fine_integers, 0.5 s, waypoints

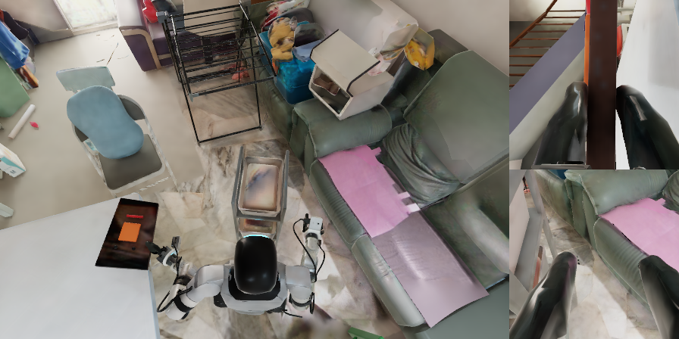R 288 -258 819, 91 -22 -35, -24 -97 0, 44. L 163 425 829, 52 85 3, -2 4 -100, 18. Camera -172 5 1941, 53 -1 -84, 0 -100 1
28776,-25809,81907,24591,-3025,17018,4412,16286,42452,82881,-14887,4495,-4071,1789

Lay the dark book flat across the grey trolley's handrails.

28777,-25821,81923,24570,-3047,17016,4458,32605,32737,86670,-13418,9125,-9060,0
